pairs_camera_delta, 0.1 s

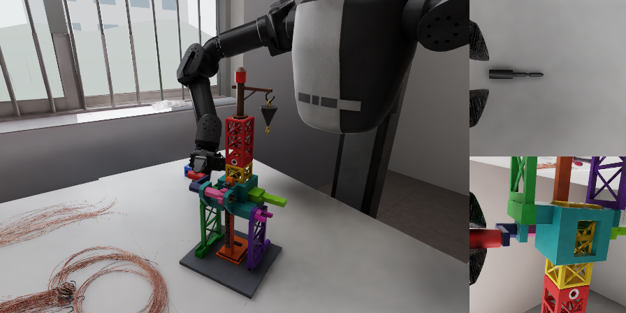R -92 47 656, 0 16 -99, 15 -98 -16, 21. L 541 229 544, -22 94 24, -51 -32 80, 30. Camera 479, 1 -93 -38

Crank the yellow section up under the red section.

R: position x=-1 y=+6 z=+3 rotation rx=-0.1 ry=+0.0 rz=+0.1 grip=-15 | L: position x=+0 y=+0 z=+0
